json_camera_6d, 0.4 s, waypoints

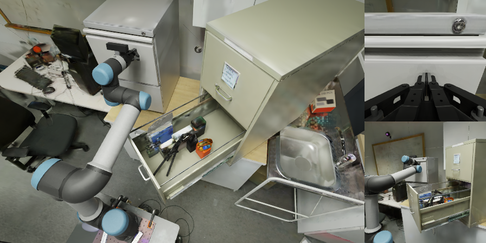R -249 -360 931, 24 -62 75, 97 20 -15, 1. Camera 1150, 0 -57 -82
{"arm": {"position": [-0.249, -0.360, 0.931], "rotation": [0.056, -0.759, -0.649, 0.970, 0.196, -0.146], "gripper": 0.001}}

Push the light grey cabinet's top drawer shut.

{"arm": {"position": [-0.248, -0.368, 0.938], "rotation": [0.057, -0.761, -0.646, 0.970, 0.195, -0.144], "gripper": 0.000}}
